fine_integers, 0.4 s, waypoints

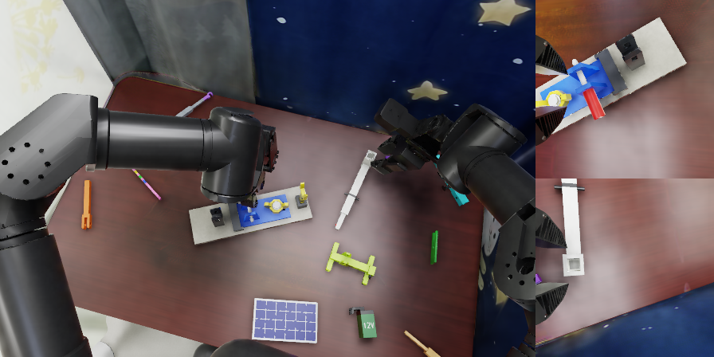R 602 -141 64, 13 36 -92, 97 -25 4, 36. L 424 117 112, -8 -7 -99, 100 -2 -7, 34. Camera 148 14 969, 35 9 -93, 26 -97 0
60199,-14063,6403,-22772,-17761,-4906,3609,42354,11710,11175,-22319,-21973,1589,3378

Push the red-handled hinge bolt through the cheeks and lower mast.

57470,-12094,8930,-26682,-12856,-6436,3738,43158,13656,11187,-15496,-26758,4992,3166
